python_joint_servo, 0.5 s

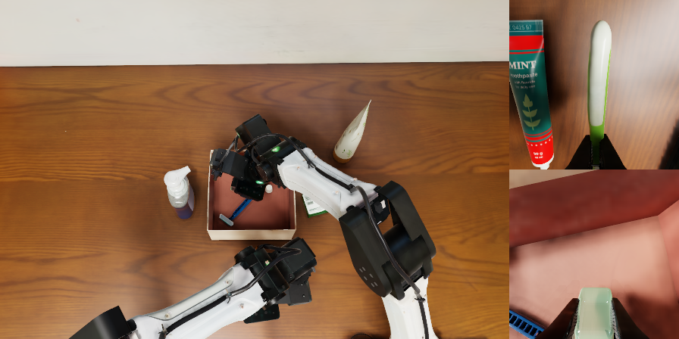R joints 33 129 92 -33 -19 -38, 385 71 37, 10 45 -89, 97 -24 -1, 20. L joints -59 91 52 -52 4 26, 126 33 62, -5 -1 -100, -99 -11 5, 6. Camera 70 50 857, 39 -2 -92, -3 -100 1
right.servo_j([0.581, 2.248, 1.603, -0.568, -0.328, -0.670])
right.gripper.move(0.020)
left.servo_j([-1.030, 1.596, 0.909, -0.899, 0.067, 0.455])
left.gripper.move(0.006)

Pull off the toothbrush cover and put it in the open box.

right.servo_j([0.581, 2.250, 1.612, -0.577, -0.324, -0.664])
right.gripper.move(0.000)
left.servo_j([-1.101, 1.732, 0.850, -0.710, 0.024, 0.436])
left.gripper.move(0.000)
